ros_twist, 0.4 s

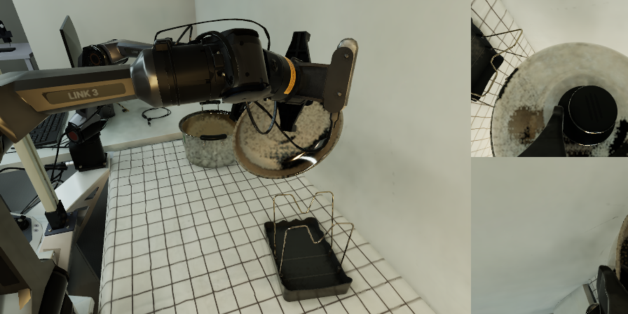R 474 -204 380, 79 51 -34, -22 -29 -93, 6. L 448 -117 311, 51 -79 -34, 35 -18 92, 69. Camera 200 -592 534, 28 79 -54, 94 -33 0

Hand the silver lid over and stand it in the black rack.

right_twist: {linear: {x: 0.004, y: -0.009, z: 0.000}, angular: {x: 0.01, y: 0.00, z: 0.01}}
right_gripper: {position: 0.000}
left_twist: {linear: {x: -0.046, y: 0.061, z: 0.024}, angular: {x: -0.01, y: 0.00, z: 0.00}}
left_gripper: {position: 0.070}
